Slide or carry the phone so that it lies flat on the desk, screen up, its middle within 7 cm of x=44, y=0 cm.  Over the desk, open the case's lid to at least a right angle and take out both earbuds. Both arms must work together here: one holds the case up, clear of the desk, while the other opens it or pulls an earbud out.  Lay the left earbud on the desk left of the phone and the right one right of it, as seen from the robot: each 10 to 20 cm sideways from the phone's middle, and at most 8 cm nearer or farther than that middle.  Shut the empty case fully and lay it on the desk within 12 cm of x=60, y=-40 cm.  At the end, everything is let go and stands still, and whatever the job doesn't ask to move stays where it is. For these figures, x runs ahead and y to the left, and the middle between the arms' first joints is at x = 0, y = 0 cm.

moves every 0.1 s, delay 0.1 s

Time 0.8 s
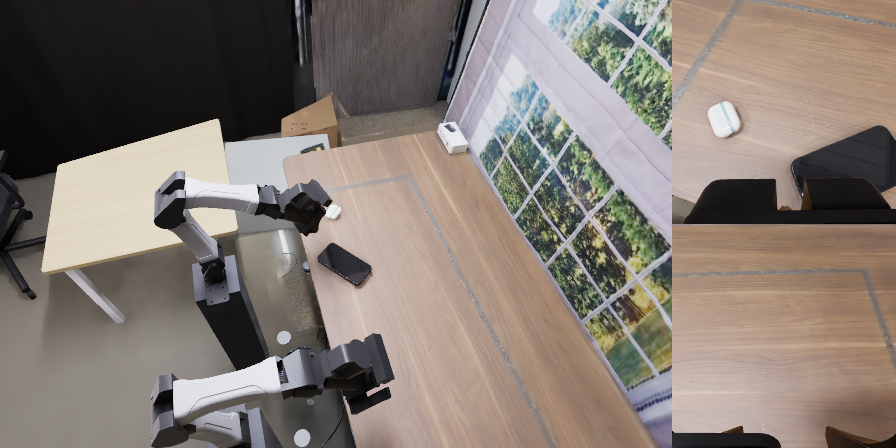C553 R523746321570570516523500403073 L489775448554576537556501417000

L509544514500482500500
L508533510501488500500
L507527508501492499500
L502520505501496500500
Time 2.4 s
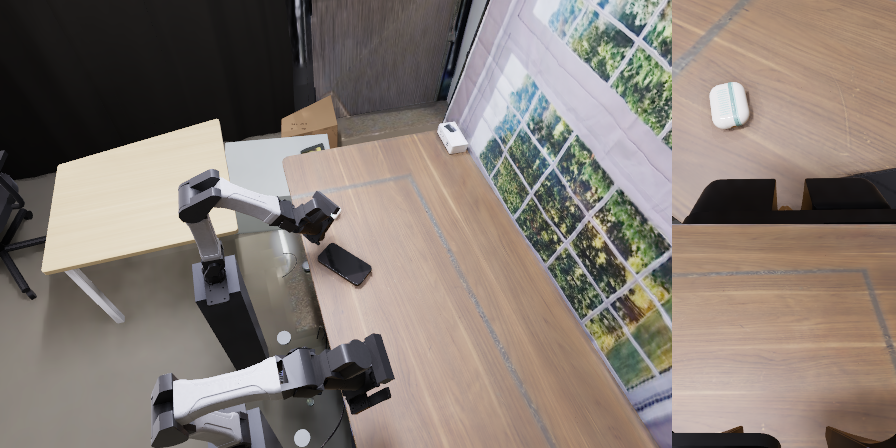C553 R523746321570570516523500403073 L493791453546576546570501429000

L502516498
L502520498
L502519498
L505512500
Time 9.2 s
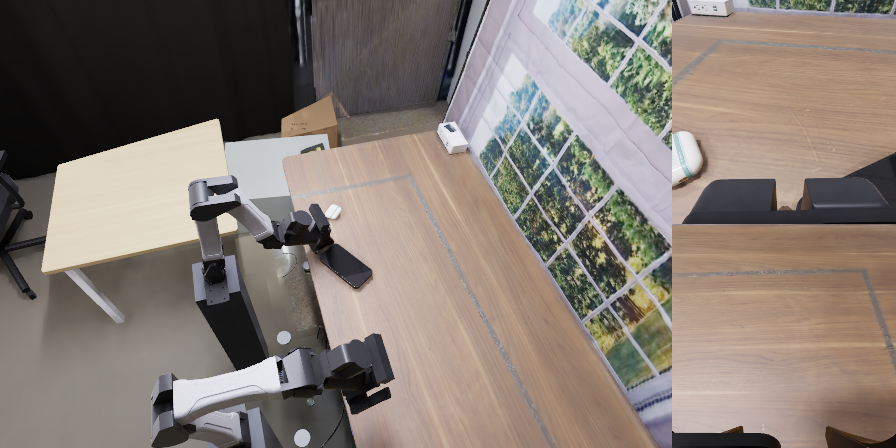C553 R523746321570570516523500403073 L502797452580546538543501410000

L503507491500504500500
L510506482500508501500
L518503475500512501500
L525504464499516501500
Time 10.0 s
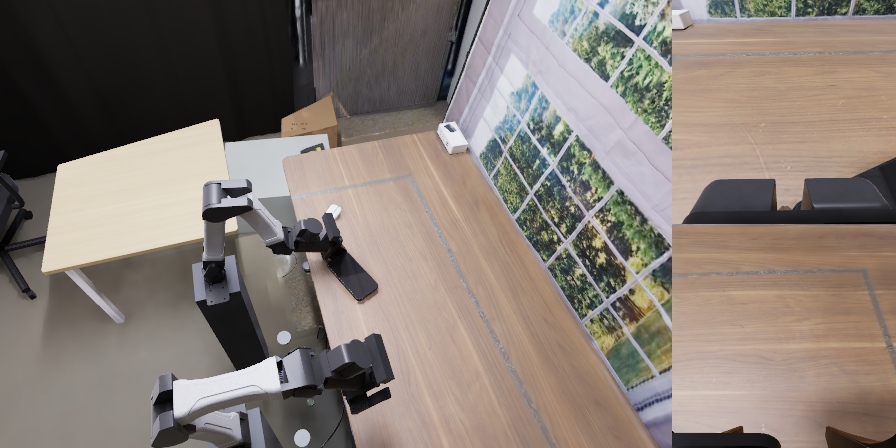C553 R523746321570570516523500403073 L514797442586543526527503404000

L518507440497523503500
L514507440497523504500
L510508437497523504500
L507508436497523504500
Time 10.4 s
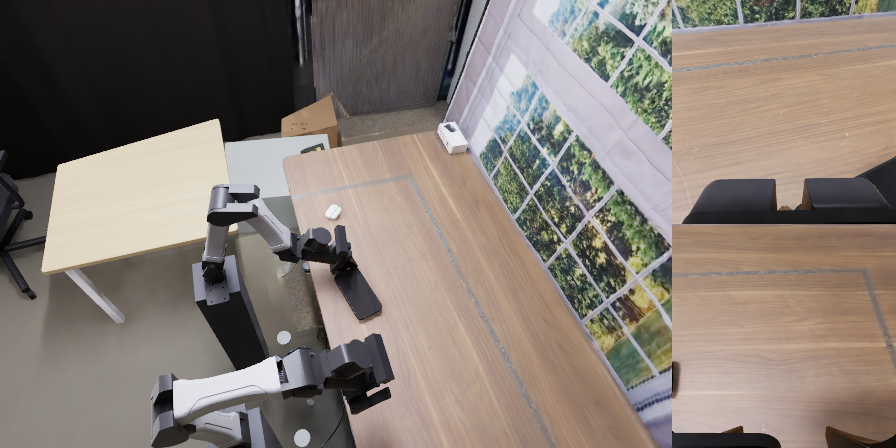C553 R523746321570570516523500403073 L522797427590543509508504400000

L503509435497523505500
L498507460497518504500
L494505485497512504500
L494491503497507500500
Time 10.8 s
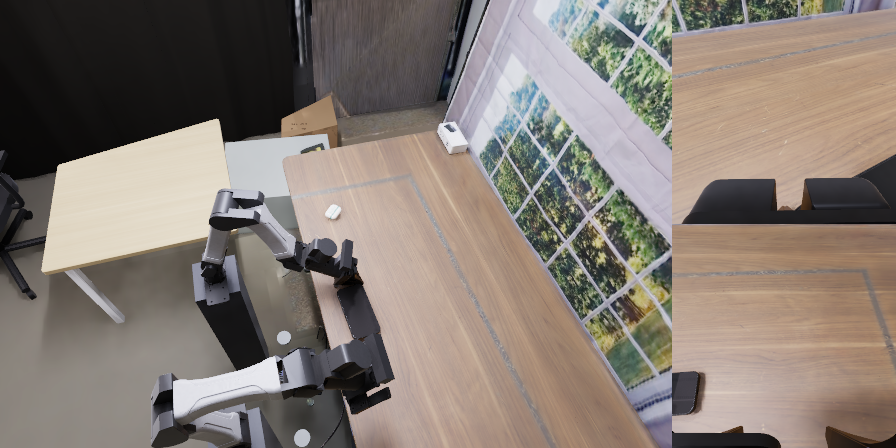C553 R523746321570570516523500403073 L525797412590542492490503401000

L496477508498505497500
L496478507499503497500
L496481504499502497500
L495492501
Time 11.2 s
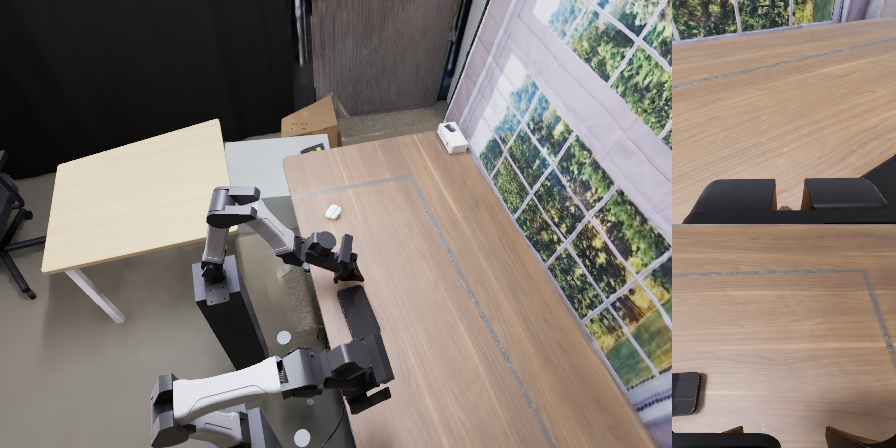C553 R523746321570570516523500403073 L526793414591540487486501401000

L494499501
L494499502
L494499503
L494500503
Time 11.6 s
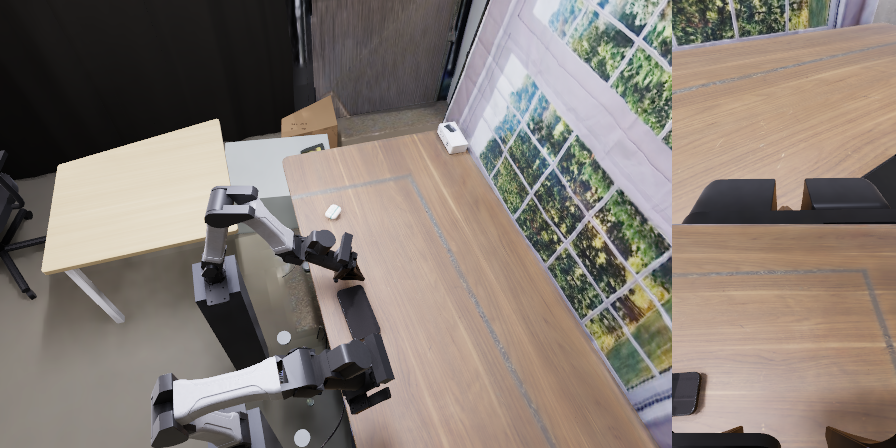C553 R523746321570570516523500403073 L526791413591538485484501401000

L494501501
L494503500
L495505500
L497505500
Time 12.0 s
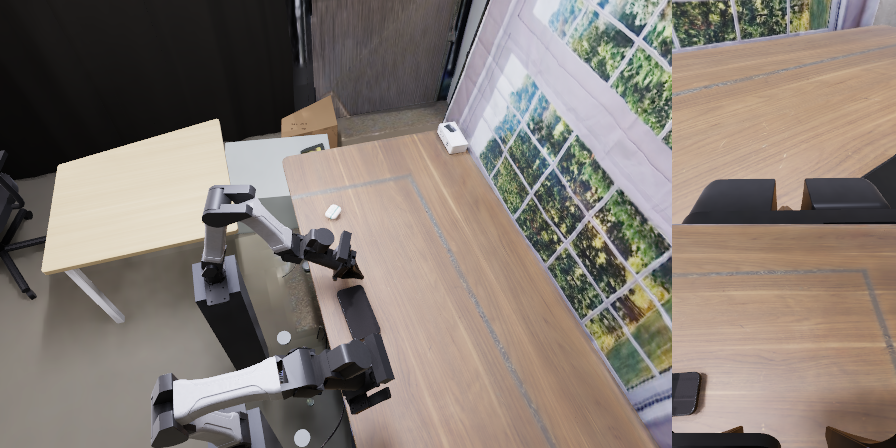C553 R523746321570570516523500403073 L525790414591538486484501401000

L499502500
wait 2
L502487500500500497500
L503474500500500494500
L494469518502503499540
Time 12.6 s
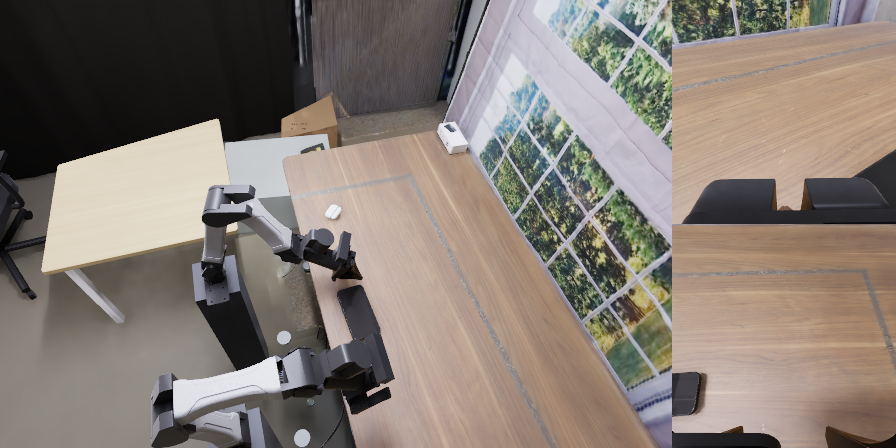C553 R523746321570570516523500403073 L524790414591539485484501401000

L484470537503506504540
L475479553504508510540
L472488556505509514540
L470495549504513516527
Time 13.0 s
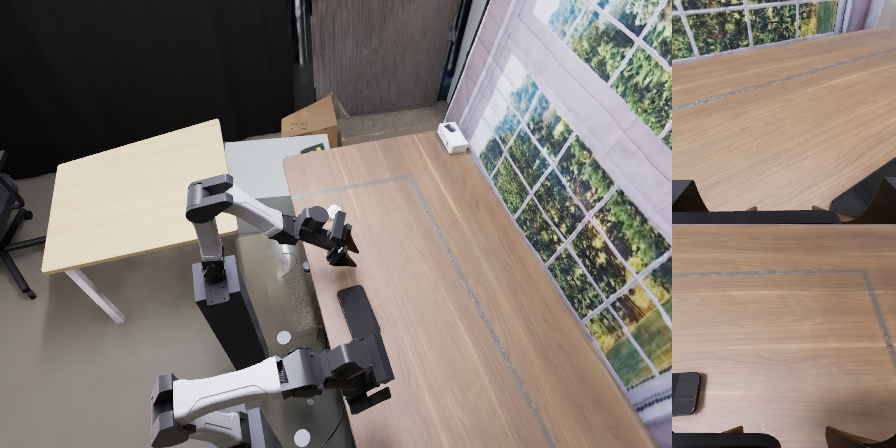C553 R523746321570570516523500403073 L520780428590540486483503401052

L468499544504515517517
L466501544503516517500
L465502545503515516500
L467504546502515515500
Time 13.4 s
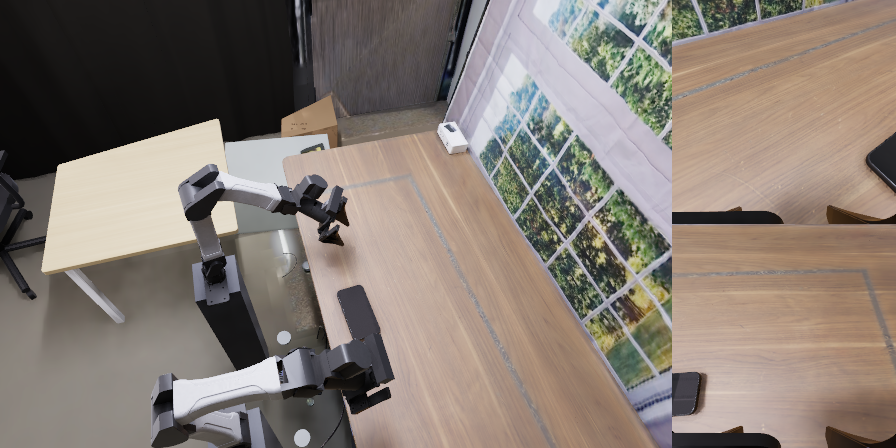C553 R523746321570570516523500403073 L511777448583553482476505403074

L467510546502516516500
L467517546501516518500
L467519546501516519500
L469521545501516519500
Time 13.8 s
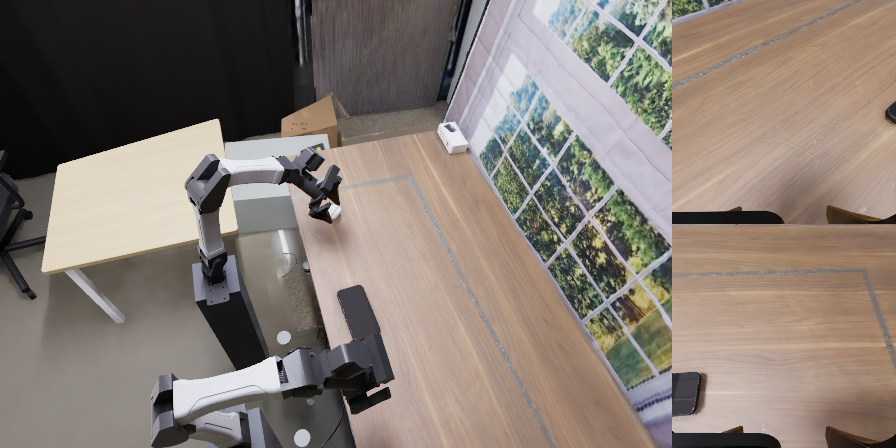C553 R523746321570570516523500403073 L502776468573564478466505406074

L471522545502517520500
L477525536501515517500
L482527529501513515500
L489527517501509511500
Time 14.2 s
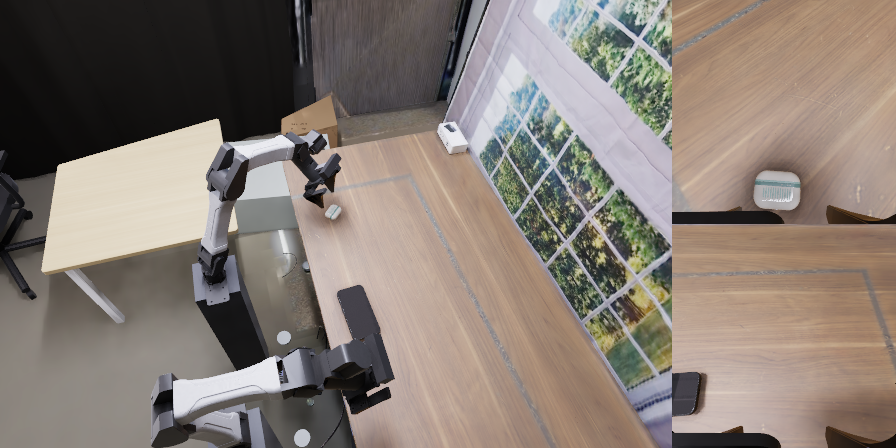C553 R523746321570570516523500403073 L496780485560575471455502411074

L496525511500506508500
L500518507501503505500
L502512507501502503500
L503508507502501502500
